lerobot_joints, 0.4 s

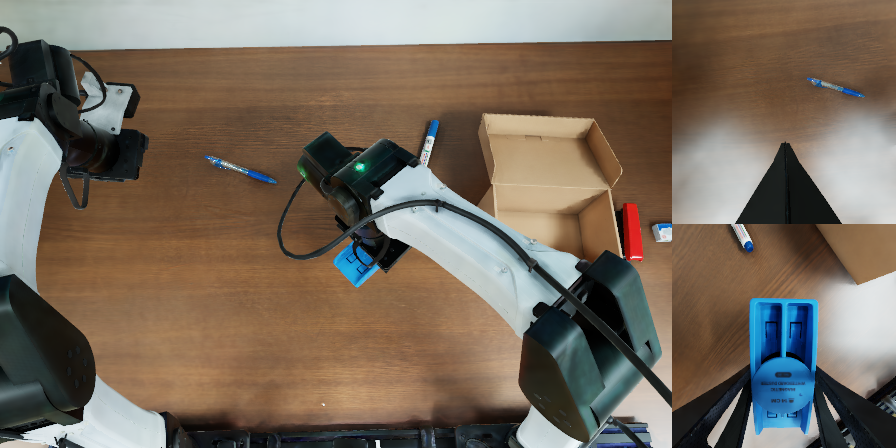R joints 39 110 87 -69 13 88, 297 -50 117, 12 -19 -97, -75 -66 4, 54. L joints 13 105 89 -56 6 18, 411 324 163, 31 -4 -95, -11 -99 1, 0. Camera 70 29 791, 35 -2 -94, -2 -100 1
{"right_j1.pos": 39.1, "right_j2.pos": 110.1, "right_j3.pos": 87.3, "right_j4.pos": -68.9, "right_j5.pos": 13.3, "right_j6.pos": 88.3, "right_grip.pos": 55, "left_j1.pos": 12.6, "left_j2.pos": 105.0, "left_j3.pos": 89.2, "left_j4.pos": -56.2, "left_j5.pos": 6.4, "left_j6.pos": 18.4, "left_grip.pos": 0}

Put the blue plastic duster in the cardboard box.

{"right_j1.pos": 21.0, "right_j2.pos": 98.7, "right_j3.pos": 86.4, "right_j4.pos": -77.3, "right_j5.pos": 13.2, "right_j6.pos": 90.0, "right_grip.pos": 39, "left_j1.pos": 12.6, "left_j2.pos": 105.0, "left_j3.pos": 89.2, "left_j4.pos": -56.2, "left_j5.pos": 6.4, "left_j6.pos": 18.4, "left_grip.pos": 0}
